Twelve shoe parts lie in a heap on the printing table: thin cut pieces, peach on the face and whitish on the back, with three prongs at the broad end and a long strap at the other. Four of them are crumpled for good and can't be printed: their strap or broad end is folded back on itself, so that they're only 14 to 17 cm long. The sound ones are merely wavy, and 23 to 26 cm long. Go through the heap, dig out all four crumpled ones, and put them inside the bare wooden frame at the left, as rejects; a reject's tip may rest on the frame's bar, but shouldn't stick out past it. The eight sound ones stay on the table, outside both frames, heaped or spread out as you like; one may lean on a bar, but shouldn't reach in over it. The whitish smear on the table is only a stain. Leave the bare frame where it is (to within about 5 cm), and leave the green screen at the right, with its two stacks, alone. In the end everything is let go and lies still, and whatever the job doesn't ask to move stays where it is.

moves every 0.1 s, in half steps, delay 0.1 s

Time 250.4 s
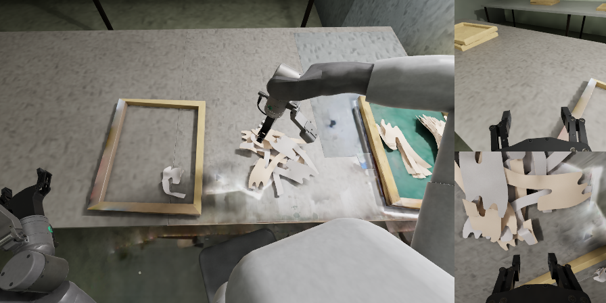C563 R534661343492600504447499415040e597563299 L372625291439524575577500563073e441662191

R601500559511510493500
R576500545509508495500
R555500533506506497500
R525498516
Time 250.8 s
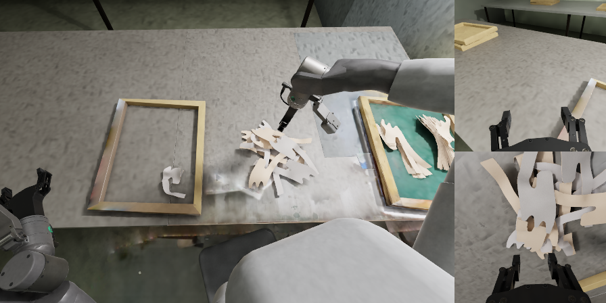C563 R550661352497599511444507418040e604564297 L372625291439524575577500563073e441662191

R509498507
hold
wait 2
R522508482500512500500
R539516463500524502500
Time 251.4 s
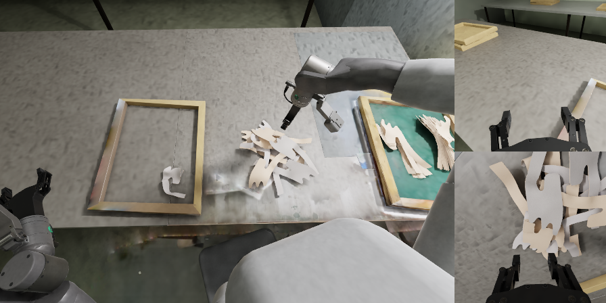C563 R552661352497599512440508420040e609565295 L372625291439524575577500563073e441662191

R568526434498538504500
R586532417498548504500
R592534410498550504500e611550432
R588532410498548504500e615576422
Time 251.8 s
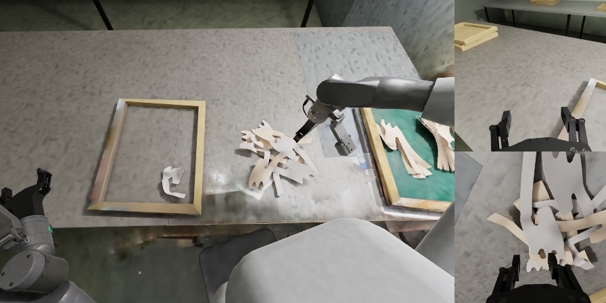C563 R569668337499599512418506444040e623568286 L372625291439524575577500563073e441662191

R561526429497538506500
R541518447497526506500
R518508476500512502500e531536469
R503502490e513522489
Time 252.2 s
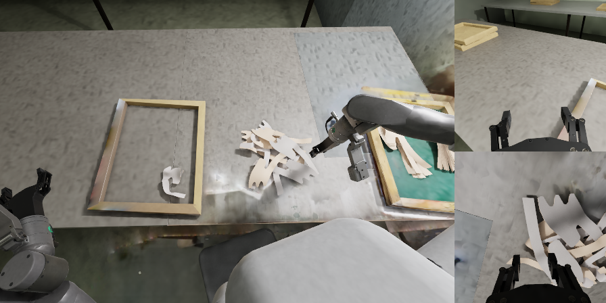C563 R578672327499599511408503462040e637578276 L372625291439524575577500563073e441662191

R496500498
hold
hold
hold
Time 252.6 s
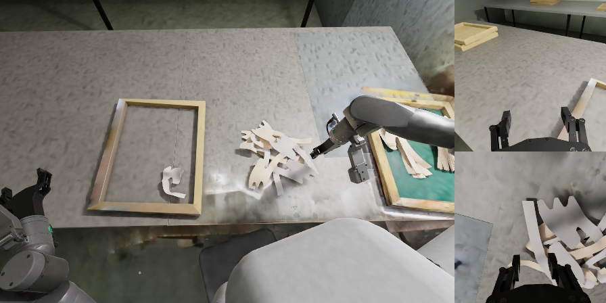C563 R578672327499599511408503462040e637580275 L372625291439524575577500563073e441662191

hold
R500506502496494502500
R499514506492488503500
R501524512488480505500
R501530514484476505500e485522529
R501536512484476503495e483528533
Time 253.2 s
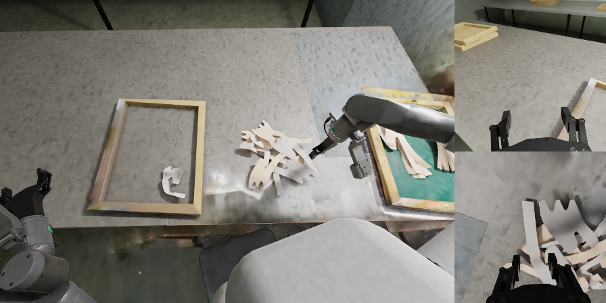C563 R578675328495600502414497449040e635581278 L372625291439524575577500563073e441662191

R497542510484478505495
R498552502490488503500
R498560500
R497556494
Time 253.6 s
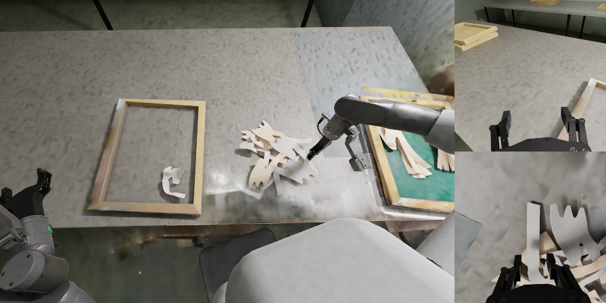C563 R577685330492600496420491441035e632585283 L372625291439524575577500563073e441662191

R499550494
R501538494
R500530496
R500518498498500500465
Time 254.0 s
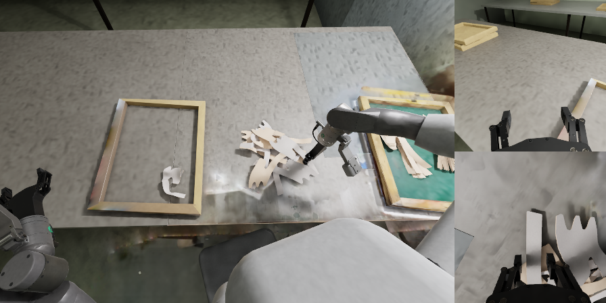C563 R576693329492600495420491441035e630587286 L372625291439524575577500563073e441662191

R502508498498500500465
R502502500500500498478
R500500500500500498482
R500500498500500500482
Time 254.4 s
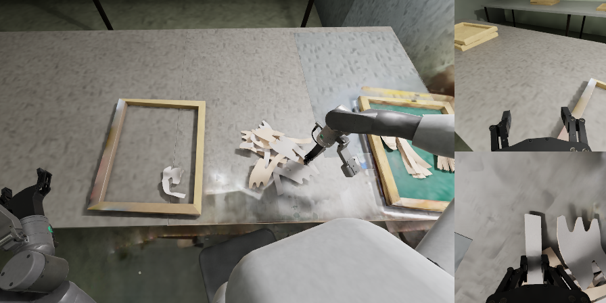C563 R577693329493600495420491441019e630587286 L372625291439524575577500563073e441662191

R500502498500500500482
R504486498
R506470499
R504452502
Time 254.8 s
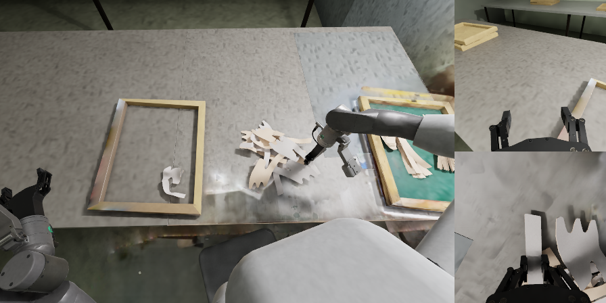C563 R578691329493600494420491441019e631587285 L372625291439524575577500563073e441662191

R502442504
R497446506
R497454506
R498472504
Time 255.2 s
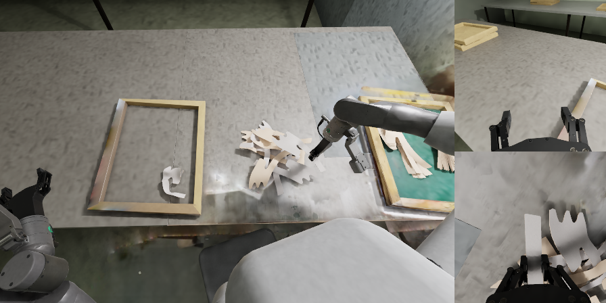C563 R578681328493600494420491441019e633585283 L372625291439524575577500563073e441662191

R498488504
hold
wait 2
R521500516500508498490
R541502530498516496490
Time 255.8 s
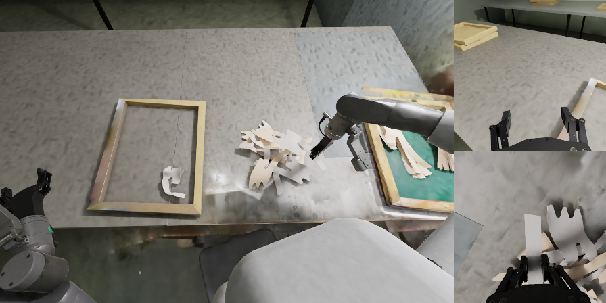C563 R579680330493600495419491442019e633584282 L372625291439524575577500563073e441662191

R572506549497528494490
R591508558495534491490
R604508570495538490490
R610506574495538490490
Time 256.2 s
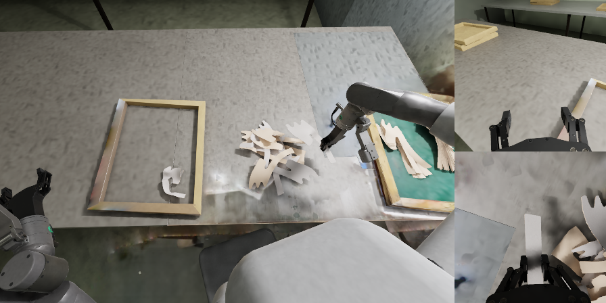C563 R595681341497600492408494462019e630582285 L372625291439524575577500563073e441662191

R612508574495538490490
R614508573495540488490
R591528556497528488490
R569546540499516490490
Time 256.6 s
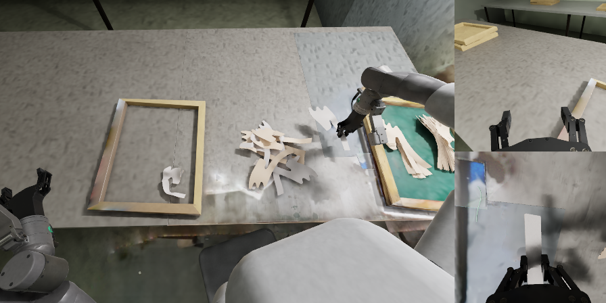C563 R615683355500599490401499486019e621581293 L372625291439524575577500563073e441662191

R537560517496508496490
R521560510
R510550503e500548504
R506538501e510542497
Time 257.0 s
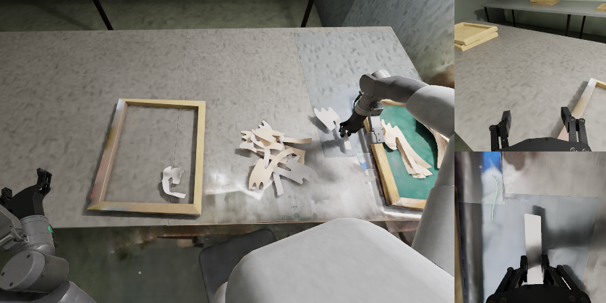C563 R621694358503599488401502488019e616588298 L372625291439524575577500563073e441662191

R496520500502502504522
R498508498500500502522
R500500500500500500519
R500500500
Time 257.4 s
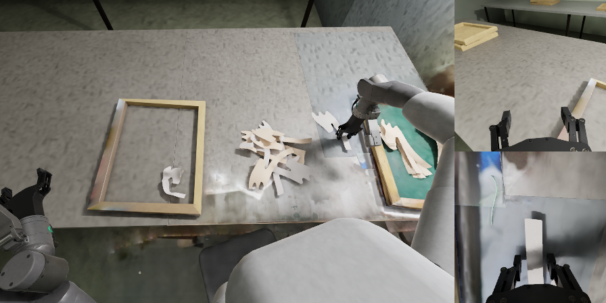C563 R620697357501599488401500489040e617593297 L372625291439524575577500563073e441662191

hold
hold
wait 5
R498476504
R495450506
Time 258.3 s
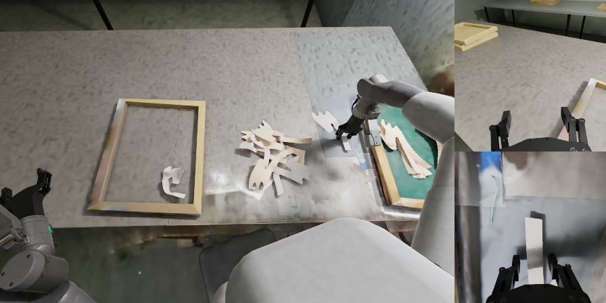C563 R620695357501599488401500489040e617590297 L372625291439524575577500563073e441662191

R471436505
R448432501
R416430498
R394428494
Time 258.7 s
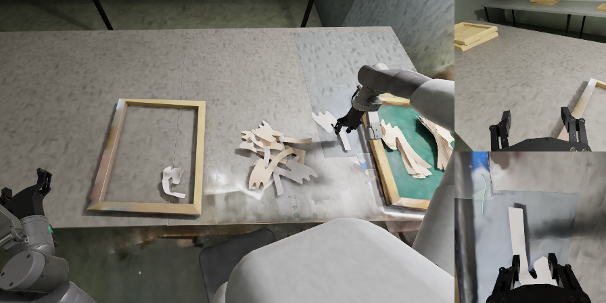C563 R610683358501599490400500491040e615580297 L372625291439524575577500563073e441662191

R382430493
R384434494
R392454496506474505500
R398470499515454511500
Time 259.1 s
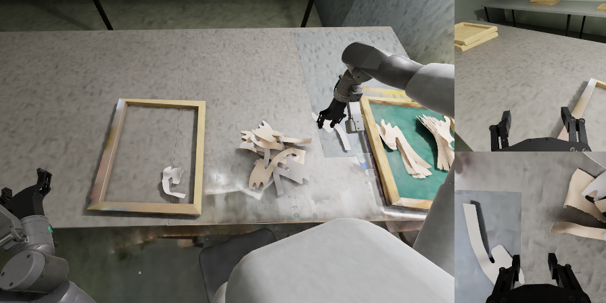C563 R587670357502600491401500483040e613574297 L372625291439524575577500563073e441662191

R390484494518446520500e537528487
R390488494518444522500e533534491
R395494488516446522500
R403496489516448518500
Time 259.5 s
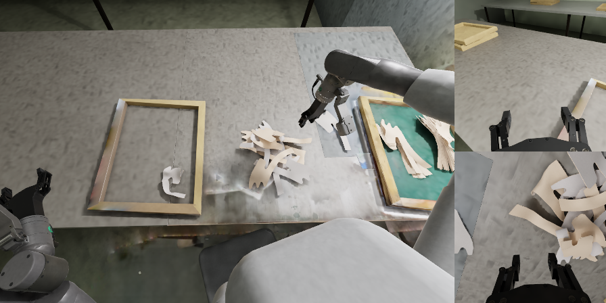C563 R566667357490599503416493446040e616576295 L372625291439524575577500563073e441662191

R427498489511462513500
R447498491507474511500e488482503
R474500496504486504500e488476503
hold
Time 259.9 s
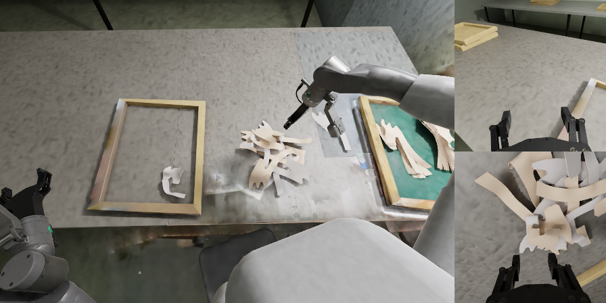C563 R554667355481598507430491429040e617578296 L372625291439524575577500563073e441662191

hold
hold
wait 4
R500526498500502496500
R498552496501502494500
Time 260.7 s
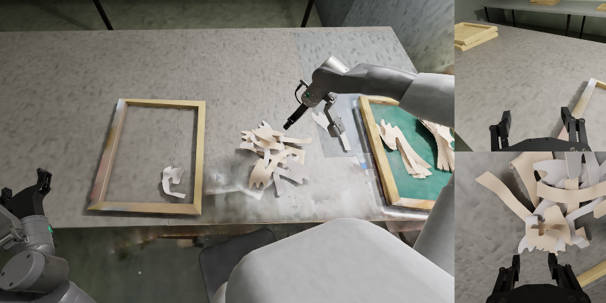C563 R555668356483598508429493429040e615577297 L372625291439524575577500563073e441662191

R497578490499502492500
R497588490499502490500
R497578494499500494500e472520520
R496562498
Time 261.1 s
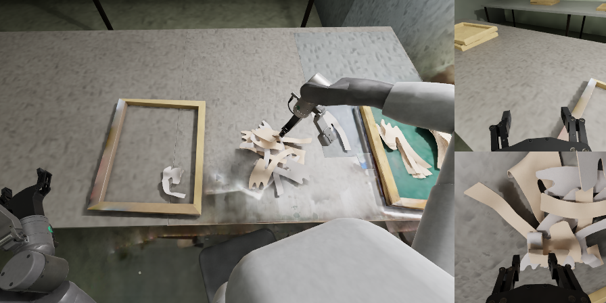C563 R553683354487599508429496430040e611581300 L372625291439524575577500563073e441662191

R498544502
R498534500
R498518500500500500460
R500508500500500500460
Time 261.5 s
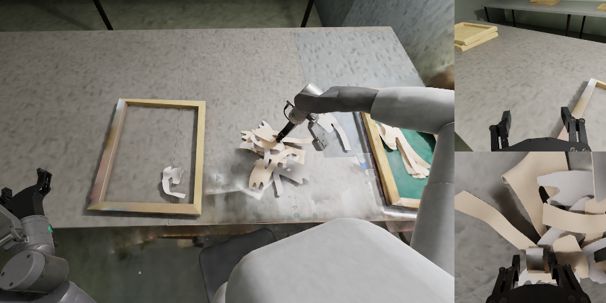C563 R553690355488599507429496430028e608583302 L372625291439524575577500563073e441662191

R502502500500502500473
R502502500500502500480
R500502500500500500480
R500500500500500500480
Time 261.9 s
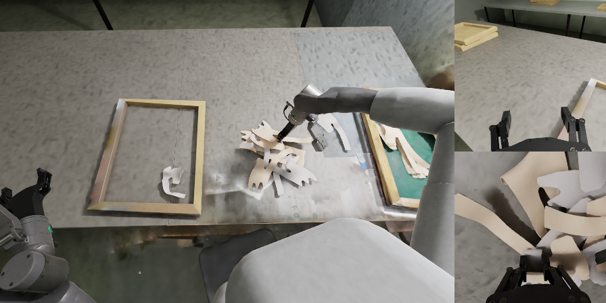C563 R553690355488599507429497430021e608583302 L372625291439524575577500563073e441662191

R500484500
R500466500
R500446502
R498434504
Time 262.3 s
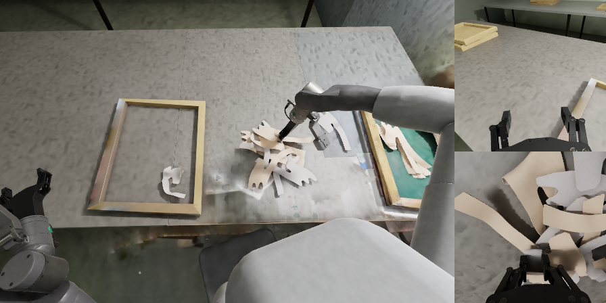C563 R554685354488599507428496430021e609581301 L372625291439524575577500563073e441662191

R495434506
R496440504
R498464502
R498484504
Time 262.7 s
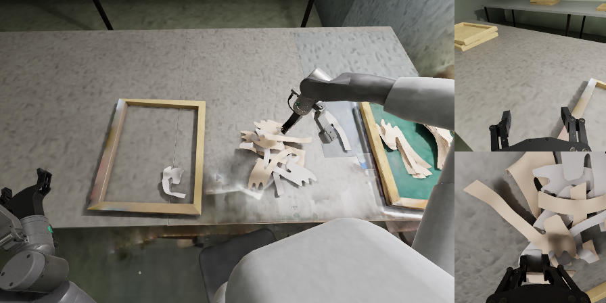C563 R553674355488599507428497430021e611577299 L372625291439524575577500563073e441662191

hold
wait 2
R472500497504494500490
R446502495508488501490
R407508486510478503490
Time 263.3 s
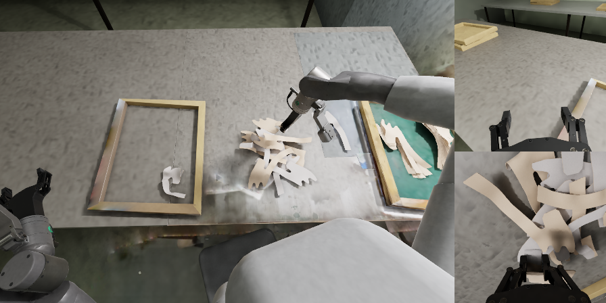C563 R548674355488599510431499428021e608577300 L372625291439524575577500563073e441662191

R385510484512472503490
R369512480514470503490
R367512480514470503490
R365514478514468503490
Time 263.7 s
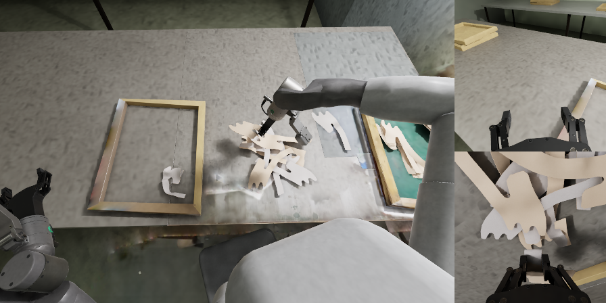C563 R524676352482597516447505416021e596577304 L372625291439524575577500563073e441662191

R365514482516468503490e408504518
R365514482514470503490e404506513
R369514482514470503490
R367512482516470503490
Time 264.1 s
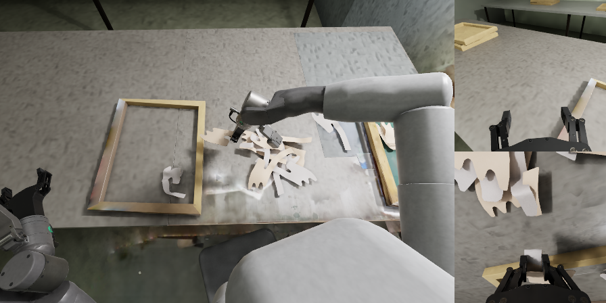C563 R497678349476594523466514407021e577579307 L372625291439524575577500563073e441662191

R365512480516468503490
R363512480514468503490
R367514482514470503490
R393528484512478503490
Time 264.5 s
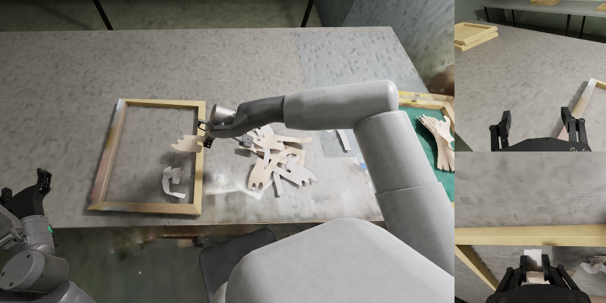C563 R469680346467591527487524404021e559584306 L372625291439524575577500563073e441662191

R419544487508484503490e437556484
R454558494502492500490e461564488
R473564492
R488552495
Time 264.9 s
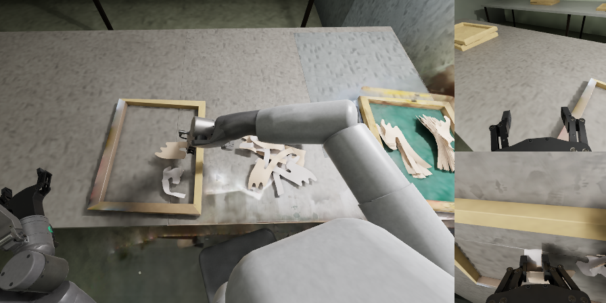C563 R457689345465589527494527404021e548593303 L372625291439524575577500563073e441662191

R496540496
R500522500500500500521
R500510498500500500521e504516500
R500502498500500500517e504512502
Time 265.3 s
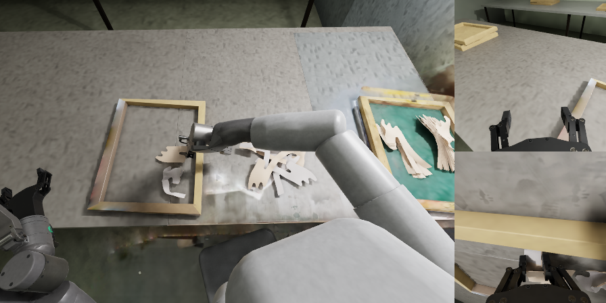C563 R457694344465590527494527404037e546597302 L372625291439524575577500563073e441662191

hold
hold
hold
hold
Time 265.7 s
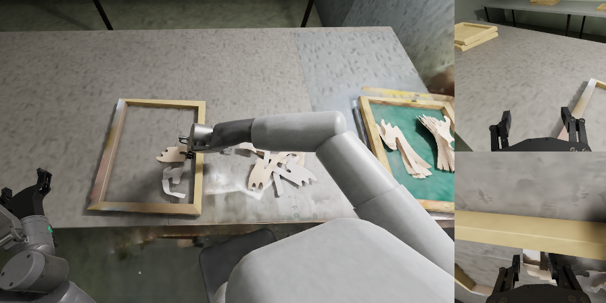C563 R457694344465590527494526404040e548597303 L372625291439524575577500563073e441662191

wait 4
R509476495
R519454490
R528424497498502498500
R536412501495504493500
R553402513491506491500e547442512
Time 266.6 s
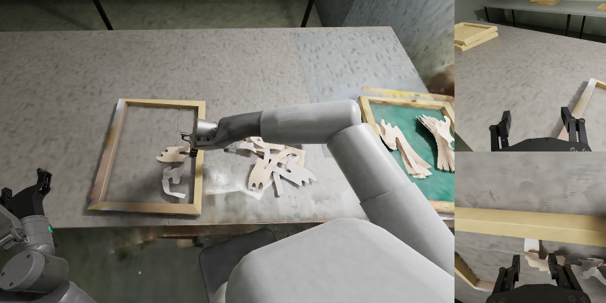C563 R463683342468591525493524403040e554590305 L372625291439524575577500563073e441662191

R569404516489508489500e551440509
R597436519485514487500
R615466512484514482500
R633488512482516478500
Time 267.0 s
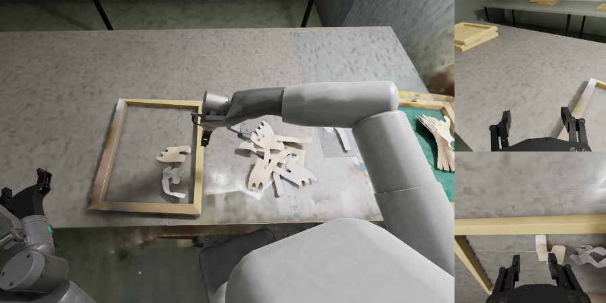C563 R482670344480597517487514402040e564579306 L372625291439524575577500563073e441662191

R636494510482516478500e541450494
R629498512482516480505e531448489
R627496515484514478505
R597496513489512483500
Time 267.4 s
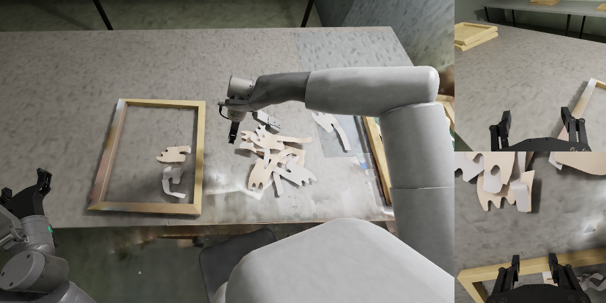C563 R508670345496600503479502402044e571572305 L372625291439524575577500563073e441662191

R569496510493508489500
R534498503496504496500
R512500503
hold
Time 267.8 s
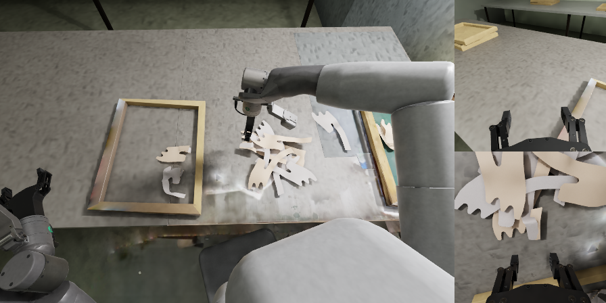C563 R517670347500600501475501403044e575570305 L372625291439524575577500563073e441662191

hold
hold
R500512498501498508500
R502526498505498516500
R509544493504498524500
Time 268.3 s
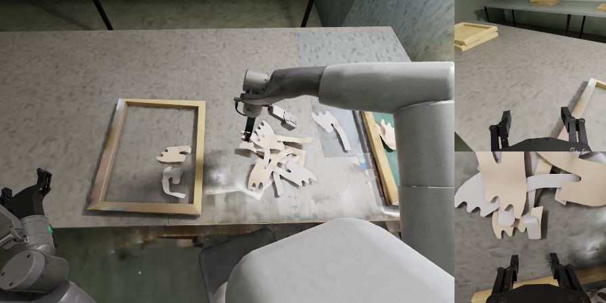C563 R517672347495600503475502403044e579572305 L372625291439524575577500563073e441662191

R507554489505498531500
R503560490502498520500
R497562492499500510500
R492558499
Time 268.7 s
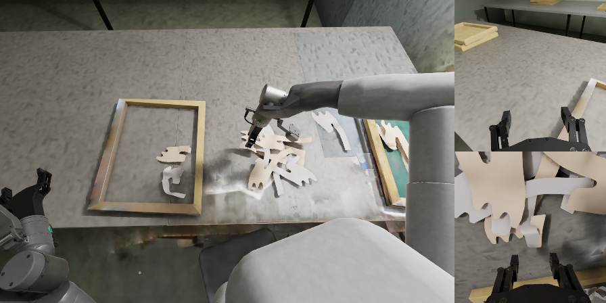C563 R517683346480598506477501403044e588578306 L372625291439524575577500563073e441662191

R492554499
R492542501
R494532499
R500516502500500498460e500520502
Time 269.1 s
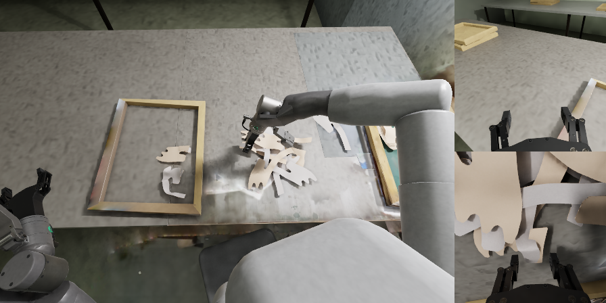C563 R515691346479598506476501403044e587583308 L372625291439524575577500563073e441662191

R502506500500498498460e504514502
R498500500500500502468
R498500502500500500476
R498500500500500500476
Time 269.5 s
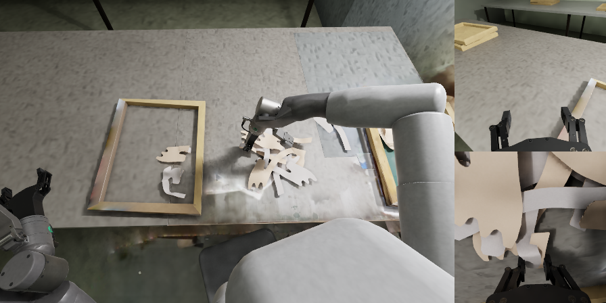C563 R516692346480598506477501403026e586585308 L372625291439524575577500563073e441662191

R498500500500500500476
R482500502
R461498507
R447496507
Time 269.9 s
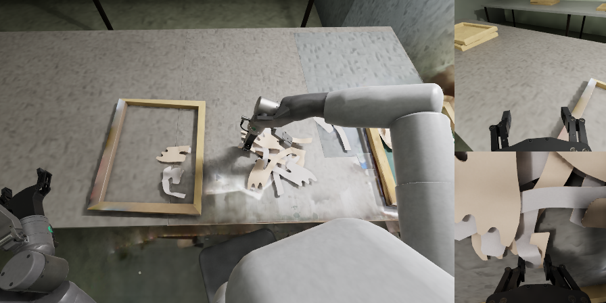C563 R512692347480598506477501403026e583586308 L372625291439524575577500563073e441662191

R447496507
R449498505
R449498505
R447496507
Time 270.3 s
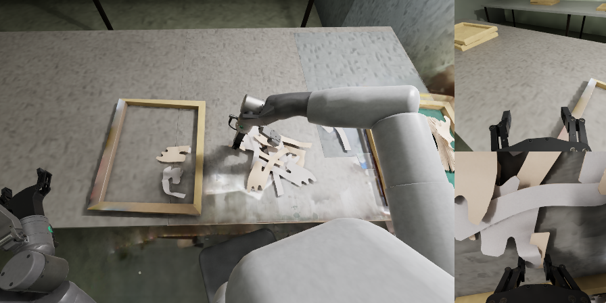C563 R502691348480598506477501403026e574587309 L372625291439524575577500563073e441662191

R447494507
R447494507
R449494507
R449494507
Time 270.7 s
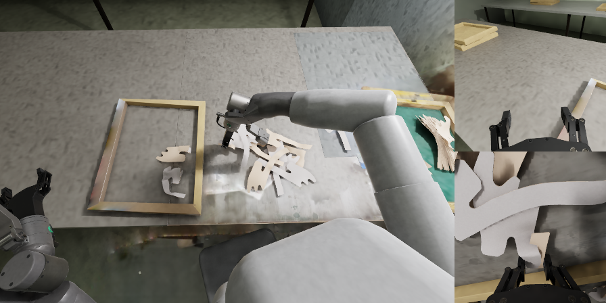C563 R492690350480598506477501403026e564589308 L372625291439524575577500563073e441662191

R449494507
R461486505
R474478504
R488482505
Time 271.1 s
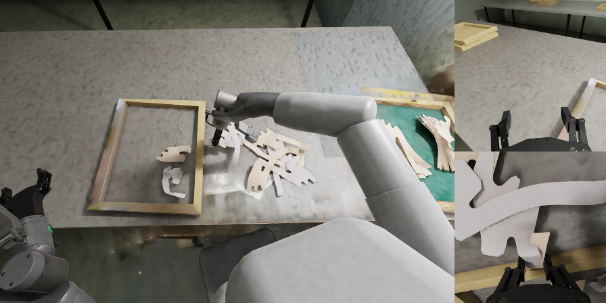C563 R484688350480598505477501403025e557591306 L372625291439524575577500563073e441662191

R494490503
hold
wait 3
R497500494497500516490
R495498490491500531490
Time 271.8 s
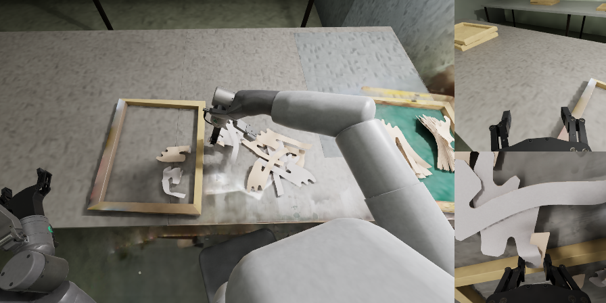C563 R482686350476597505477500403025e560590307 L372625291439524575577500563073e441662191

R504486482487502537490
R500472476486500539490
R498464474486500541490
R499466472484500543490
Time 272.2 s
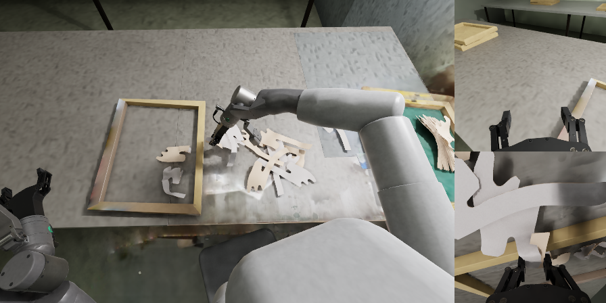C563 R482681347449586497479485403025e575591309 L372625291439524575577500563073e441662191

R496466474484500541490
R496466476486502541490
R492466479486502539490
R492472481487500537490
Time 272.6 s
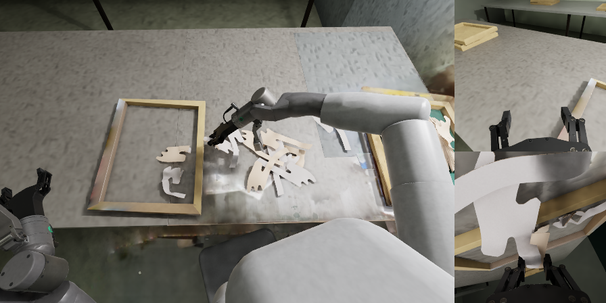C563 R480673342426567490486470406025e588595308 L372625291439524575577500563073e441662191

R479480484492500527490
R475490488492502517490
R463492485495500508490
R459496484
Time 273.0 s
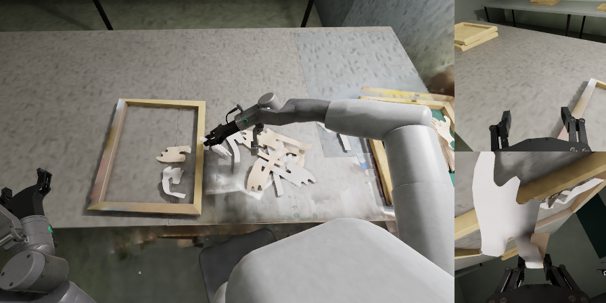C563 R475670339418556487490464407025e590599308 L372625291439524575577500563073e441662191

R459492484
R463492489
R478496494
R492498497
